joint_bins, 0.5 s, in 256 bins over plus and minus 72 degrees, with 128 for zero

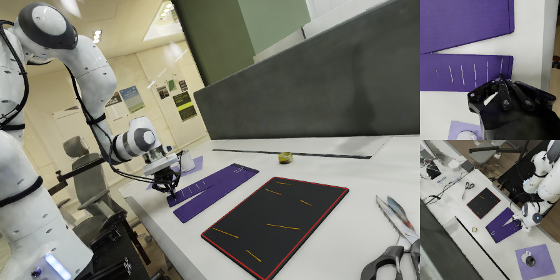R joints 9 26 11 -147 -29 171 -26, 383 183 19, 0 -1 -100, -96 29 -1, 1. Camera 167 -677 353, 48 86 -20, 77 -52 -37

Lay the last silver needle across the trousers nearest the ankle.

123 125 132 127 130 126 125 45
